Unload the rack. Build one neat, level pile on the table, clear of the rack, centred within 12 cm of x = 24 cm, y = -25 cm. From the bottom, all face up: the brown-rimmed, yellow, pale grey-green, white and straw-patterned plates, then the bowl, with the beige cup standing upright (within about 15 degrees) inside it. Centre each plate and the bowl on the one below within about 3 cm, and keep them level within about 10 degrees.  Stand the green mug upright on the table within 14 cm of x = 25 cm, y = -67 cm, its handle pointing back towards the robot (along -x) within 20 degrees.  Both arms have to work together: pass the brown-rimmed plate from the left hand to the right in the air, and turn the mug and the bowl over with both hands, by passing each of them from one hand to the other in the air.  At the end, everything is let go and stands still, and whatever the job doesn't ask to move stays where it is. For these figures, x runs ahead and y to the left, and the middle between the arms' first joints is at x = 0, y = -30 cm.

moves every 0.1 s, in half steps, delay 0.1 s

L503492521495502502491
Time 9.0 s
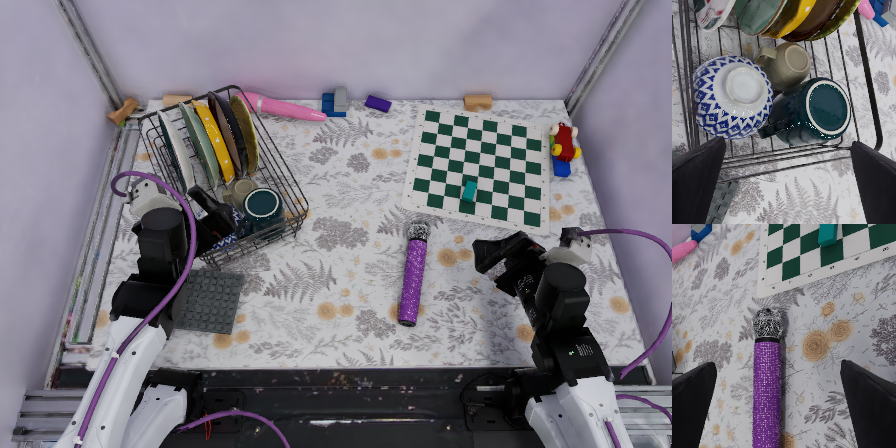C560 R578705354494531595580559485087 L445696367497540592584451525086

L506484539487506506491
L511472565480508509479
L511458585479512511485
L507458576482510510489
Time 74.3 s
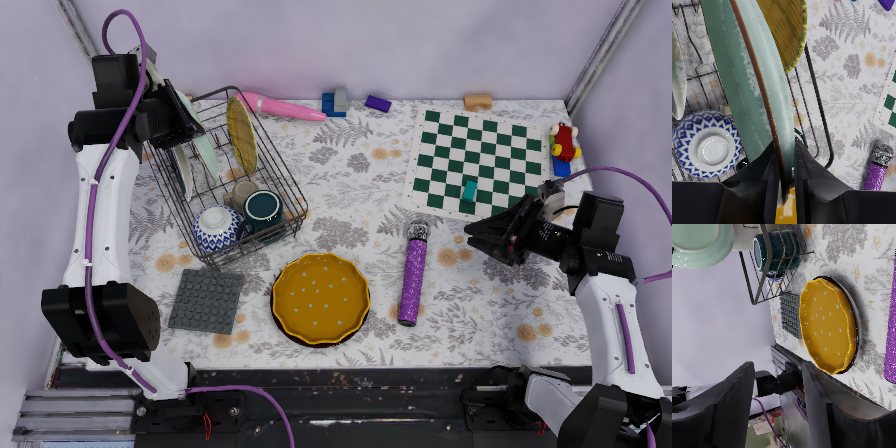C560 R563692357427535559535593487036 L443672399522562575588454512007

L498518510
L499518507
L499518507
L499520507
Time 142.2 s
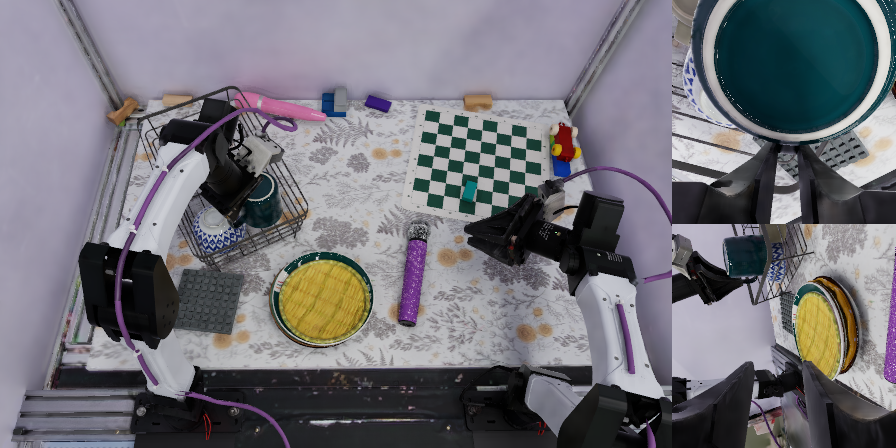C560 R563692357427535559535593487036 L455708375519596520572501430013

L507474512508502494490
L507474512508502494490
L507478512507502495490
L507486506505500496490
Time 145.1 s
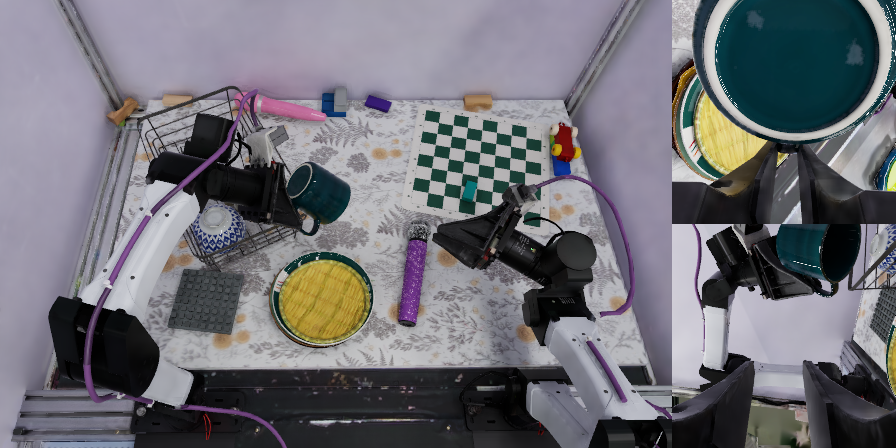C560 R545676349416490554498599515036 L489687359578560519562434457013

R483462501519504522500 L583442470491508454490
R485462500519504522500 L577440466491510456490
R487464499516506521500 L568438470495510459490
R490464498518506521500 L560442473498510461490
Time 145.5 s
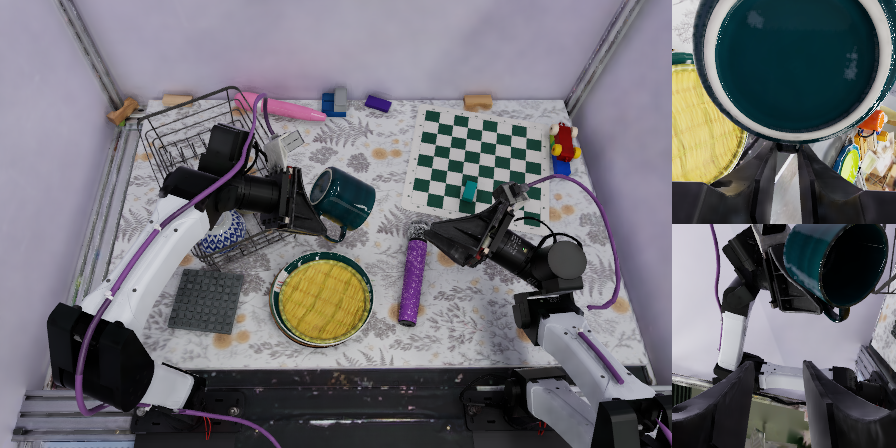C560 R542673349416481551490597520036 L500683353586549513550421464013

R493468499515506520500 L551446477500510465490
R497476503511506515500 L540454482503508472490
R496480502508506514500 L533458486505508476490
R498480501510506513500 L527462488508508479490
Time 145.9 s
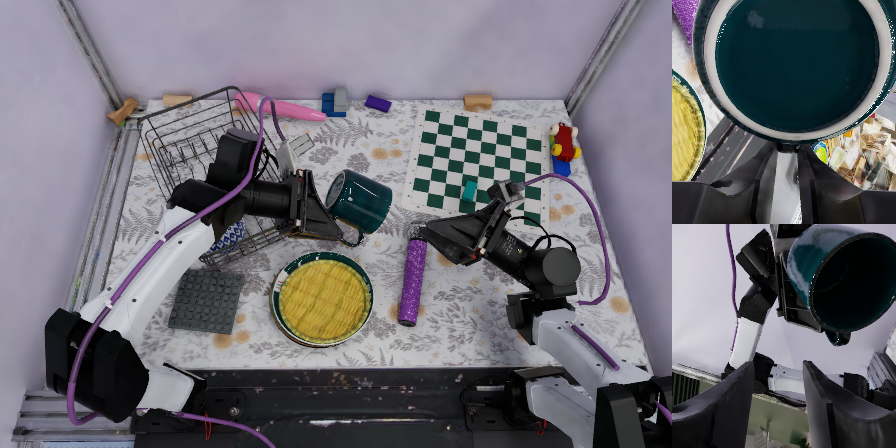C560 R540670348417473549484595525036 L506679349591539509540414469013

R498484501507506512500 L525464487508508479490
R499486503505506511500 L525468487509508481490
R499486503505506511500 L523468488509508481490
R496488502505506511500 L523468488510508483490
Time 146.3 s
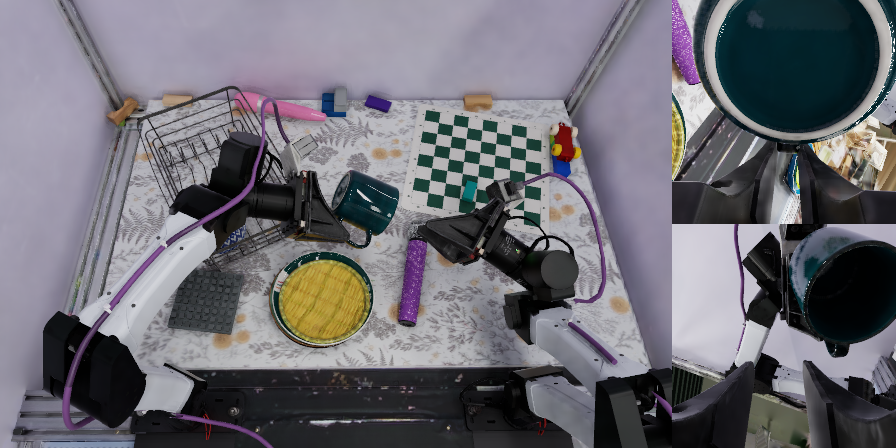C560 R539668348418469548481594528036 L508677347593535507536411471013

R497490503505506511500 L519468489512508482490
R500492504502506510500 L516472493513508485490
R504492505501506508500 L512476497514506487490
R504494505501508506500 L511478500515506489490
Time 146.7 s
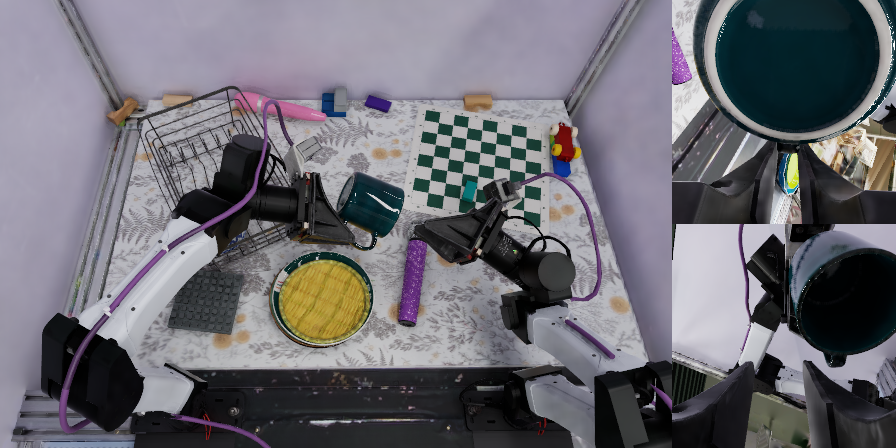C560 R538668347418466547479593529036 L510675346594532506533410473013

R504494505501506506500 L509480500515506489490
R504496505501506506500 L509480500515506489490
R503496503502506505500 L507482501516506491490
R501498502 L507484501512504493490
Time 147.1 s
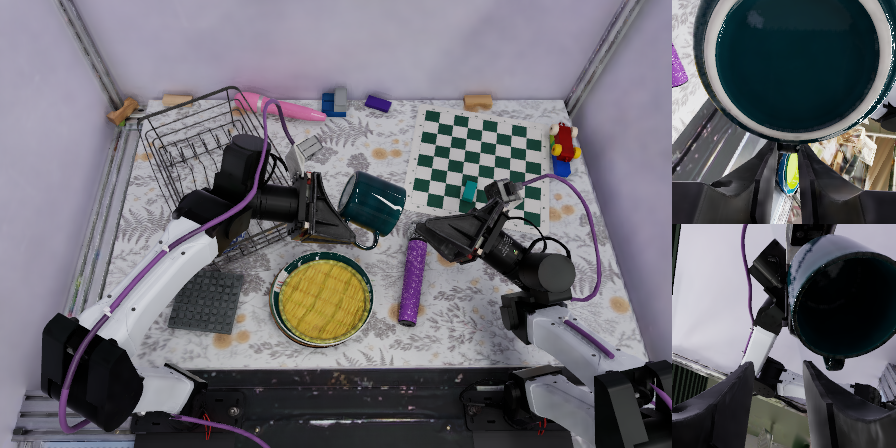C560 R538667348420465548478593530036 L511674345595530505531409471013

R501498502 L503488503511502495490
L501494502507500497490
hold
hold
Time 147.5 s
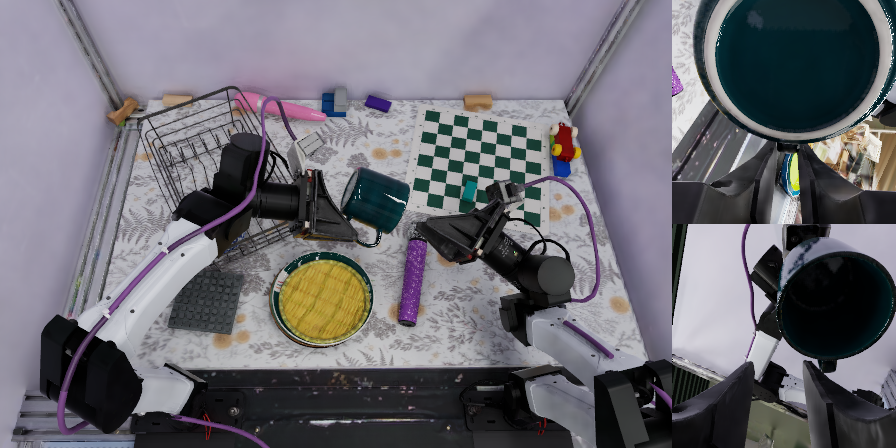C560 R539667348421463550476592531036 L511672345596527505527410466013

L499504503
L501504502
L499504503
L499504503
L499504503
L499504503
L499504503
R491494510501496497500 L501504502
R481488521503492497500 L501504502
R469480529504490498500 L501504502
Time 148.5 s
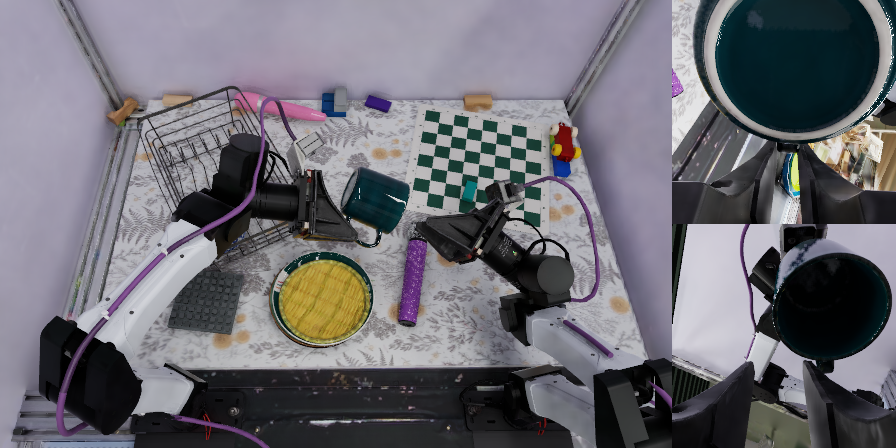C560 R538668349421464550477593530036 L511672345596527505527410465013

R462466523510490498500 L501504502
R468462507513492499500 L501504502
R474464505513496501500 L501504502
R478470510511500500500 L501504502
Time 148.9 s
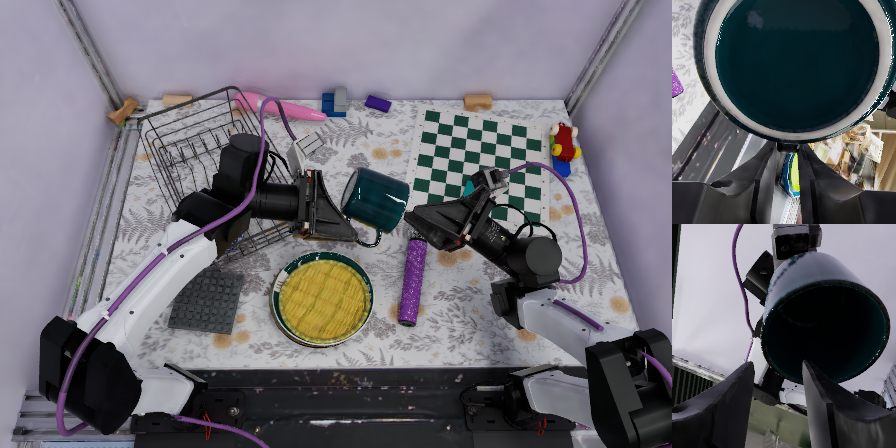C560 R534666352419465546476593528036 L511672345596527506527410465013

R476476515506500499500
R480476515506502499500
R481478517504504500500
R481480517504504500500
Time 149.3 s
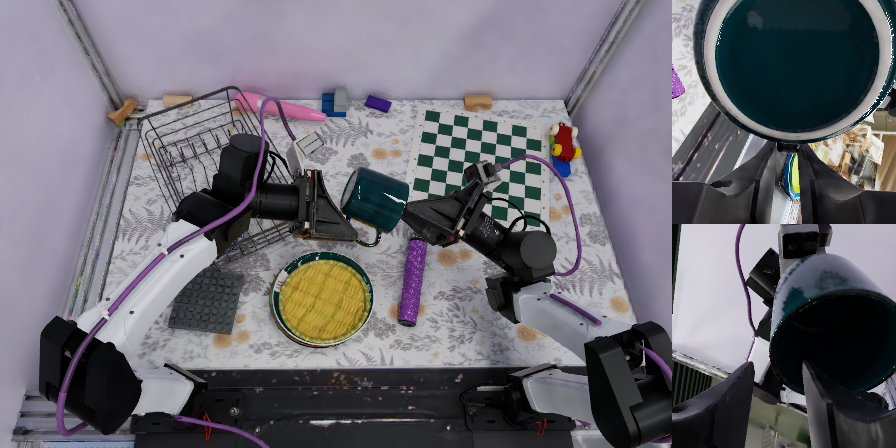C560 R531664353418464544475592529036 L511672345596527506527410466013

R481480517
R485480515
R490482513504504500500
R494484511
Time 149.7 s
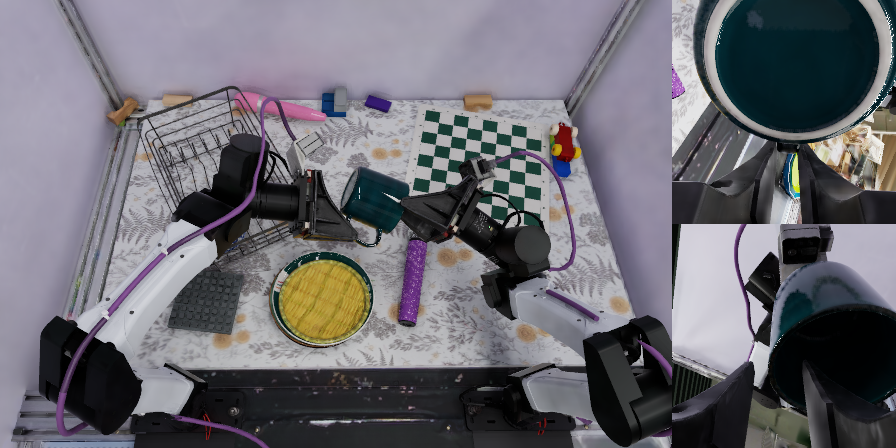C560 R529663354418464544475592529036 L511672345596527506527410466013

R495486509
R495486509
R494484507
R496486506
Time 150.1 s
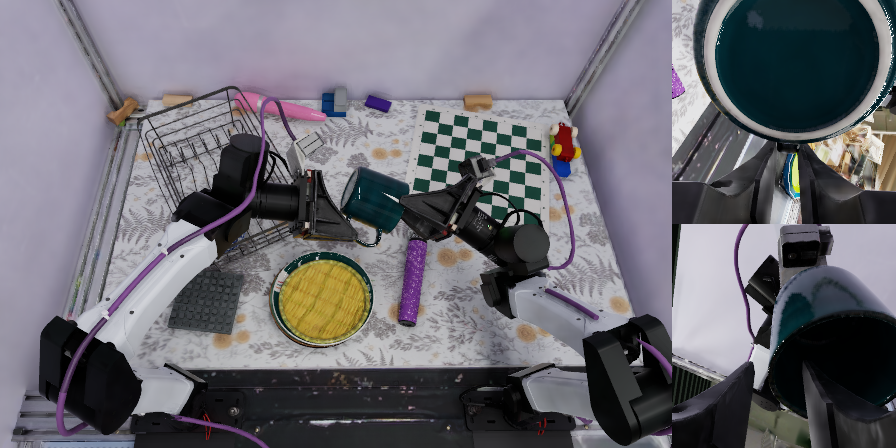C560 R528662355418464545476592530036 L511672345596527506527410466013

R497494503
hold
hold
hold
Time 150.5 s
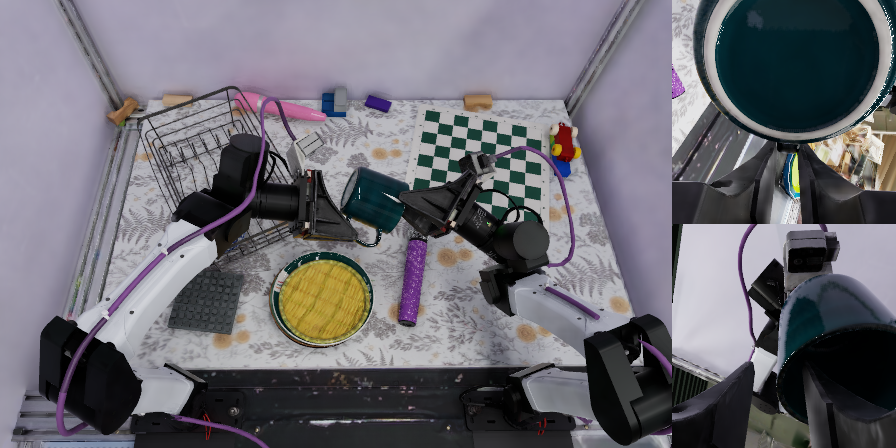C560 R528661356419463545476592532036 L511672345596527506527410466013

hold
R500500500500500500464
R500500500500500500464
R500500500500500500477
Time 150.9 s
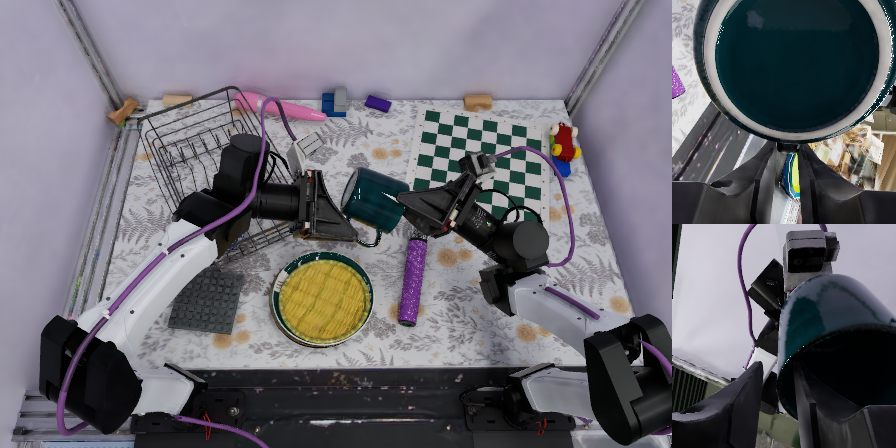C560 R528661356419463545476592531015 L511672346596527506527410465013

R502498499502500499495
R502498499502500499495
R502498499502500499495
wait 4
L499500498496500502530
L499500498498500501530
L499500498498500501527
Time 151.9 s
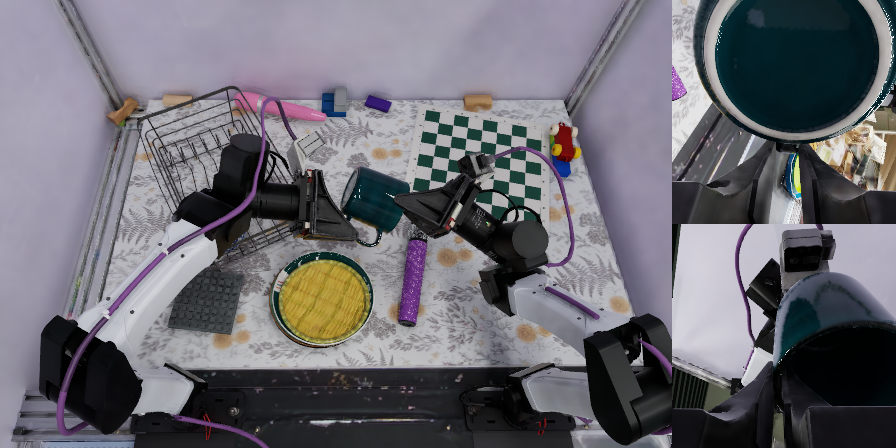C560 R527662356418465545477593530006 L512672346596527506527410465027

R504486494
R505480491507500506495
R503480492507500506495
R503480492507500506495
R503480492507500506495 L489498500
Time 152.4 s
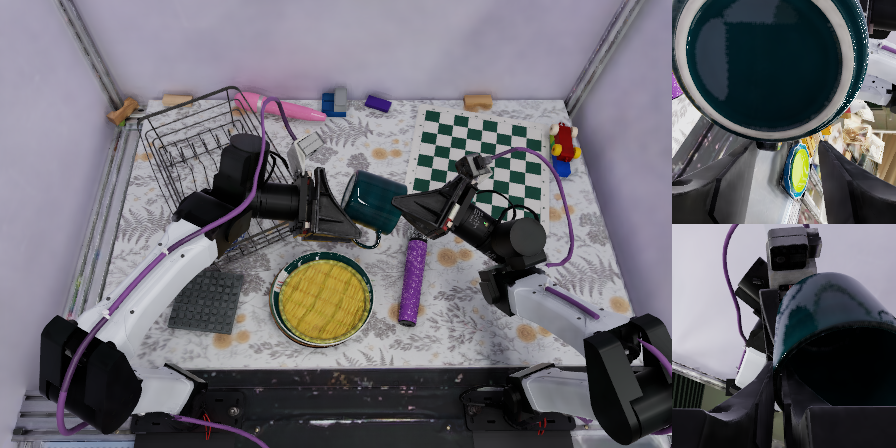C560 R527664356417467546479593529006 L512672345596527506527410465042

R504482494505500507495 L478496499
R505486496504500505495 L462490499
R504490498 L449482498
R503510503497502493495 L443478499505500502500
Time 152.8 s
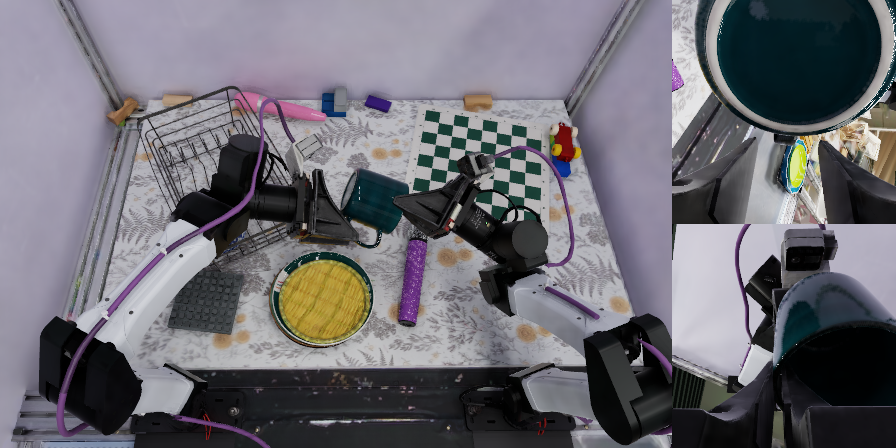C560 R527662355418464544477592532006 L510673345596528505528410467042

R503530507494502481495 L446478497506500504500
R503556512490504467495 L458488494506498513506
R503578516486504454495 L465500496503496521506
R500596520483502446495 L461512502502494530509
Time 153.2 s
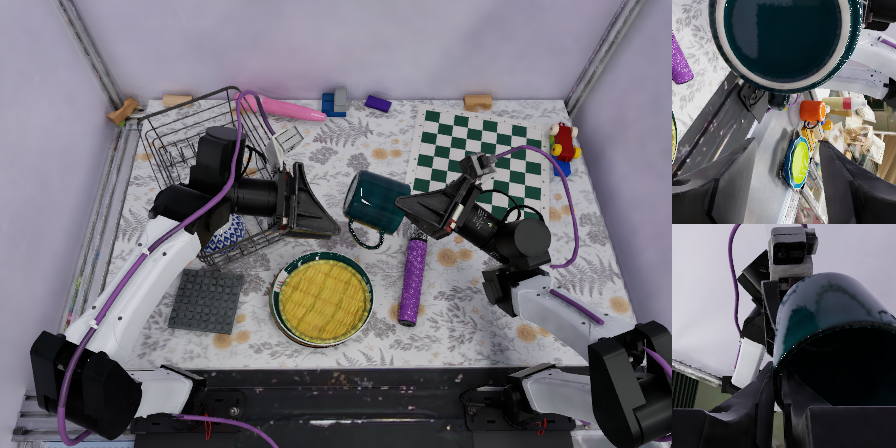C560 R528664356417469546483594531006 L503669345595530506530411466045

R497606519481500443495 L455524513503488536505
R501614517481500441495 L444542527501486541508
R503618512480498439495 L438558532499484546505
R511616506482498438495 L428566536499484546508
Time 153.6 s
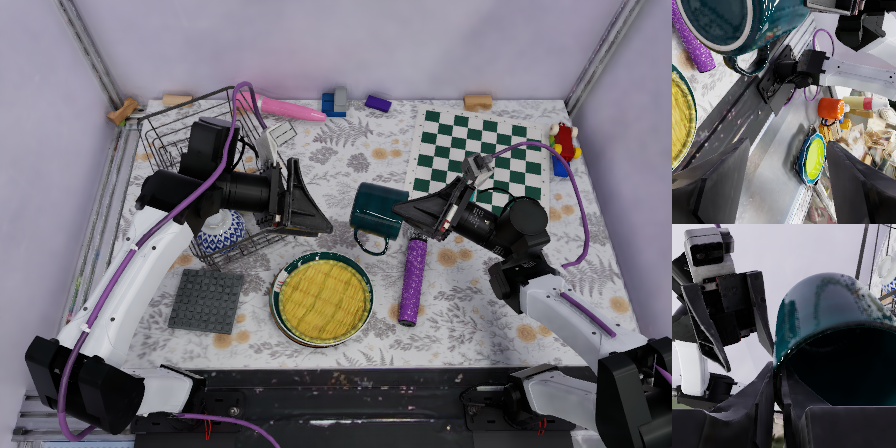C560 R529676360414492550506597524006 L498668346591541510542416464054

R518612501482496438495 L422568536499486548505
R529606496482494438495 L416568537501488548508
R536604493482494438495 L411566541501488548505
R549600487479494437495 L409568542501490548508
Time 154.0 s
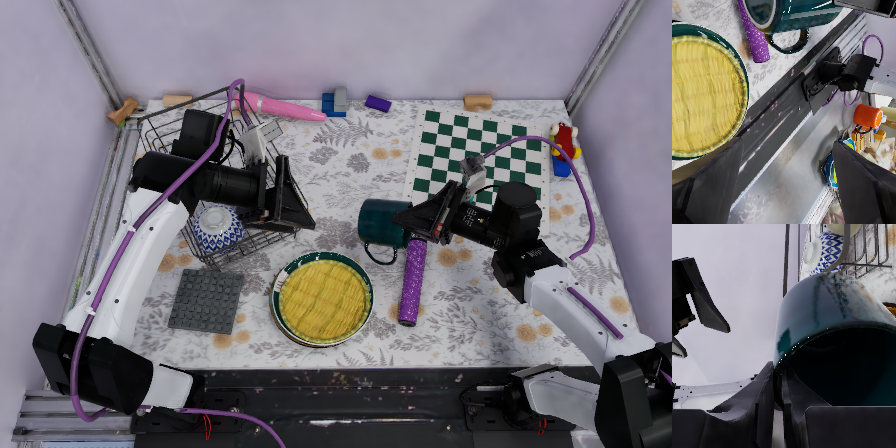C560 R531688362417519552532593518006 L489676352580557517560426468063

R556602482477494438495 L407568543500490546505
R542584477477492453495 L430552531500494535500
R550580469475490454495 L429550531500494535505
R556576464475490452495 L425548533501494537505
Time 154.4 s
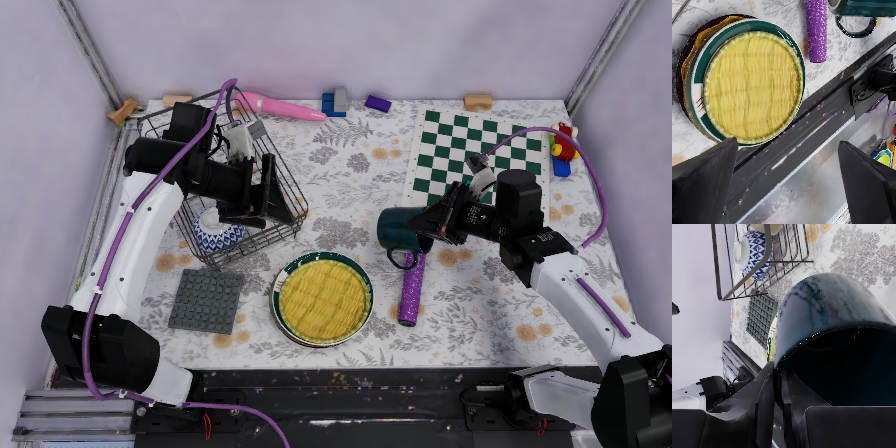C560 R538697364426541553555583512006 L479683358568570520573438471070

R545558467477488462495 L437538530501494532500
R553556466478490460495 L429544533500494535505
R558558459474488457495 L424548536499494538500
R548550459476488465495 L436540528498494531500
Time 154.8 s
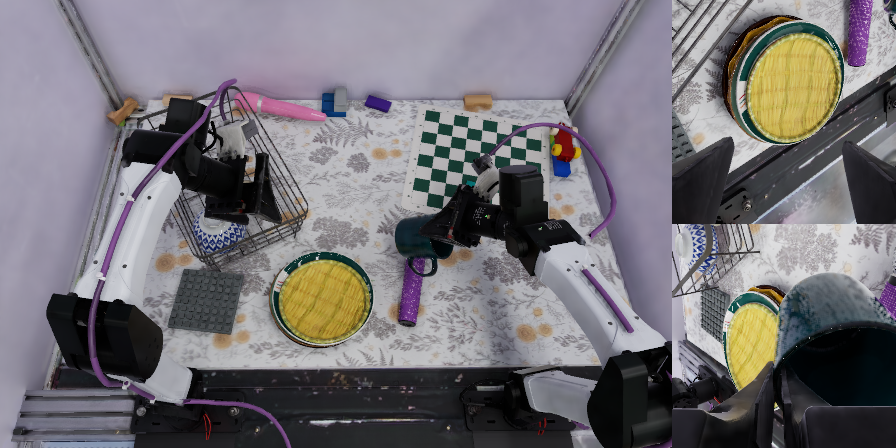C560 R546703364437558552570571507006 L472688362558578523581448472076

R556550458472490462495 L428544534497492534500
R560552452471490458495 L425546533498492536500
R570556450467490451495 L416550542499492542500
R575558447466490447495 L408554545498490545500
